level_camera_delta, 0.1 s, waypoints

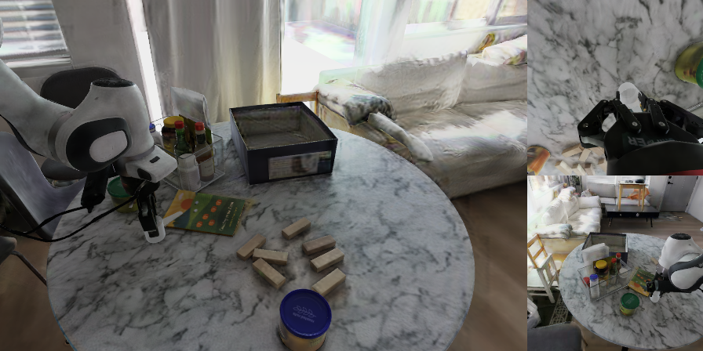R -257 533 563, 0 100 0, -27 0 96, 46. Camera 569, 0 57 82, 100 0 0

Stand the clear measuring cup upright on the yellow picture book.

R500485500499500501460
